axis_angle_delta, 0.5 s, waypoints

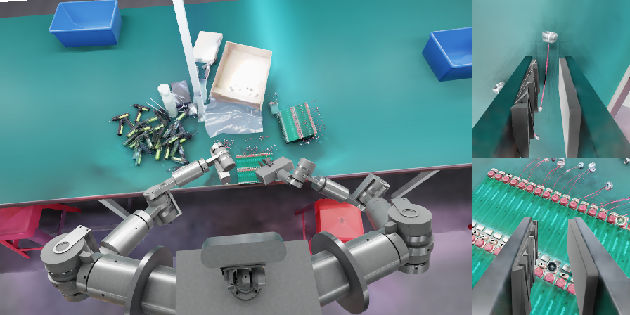R 530 -143 75, 68 35 -64, 44 -90 -2, 17. L 499 67 14, 0 0 -100, -96 -28 0, 11. Camera -105 10 1381, 46 -2 -89, -8 -100 -2

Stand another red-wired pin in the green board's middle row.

right gripper: 1.8
left position: 0.1 0.1 -0.1; rotation: 0.00 0.01 -1.00 7.2; gripper: 1.0
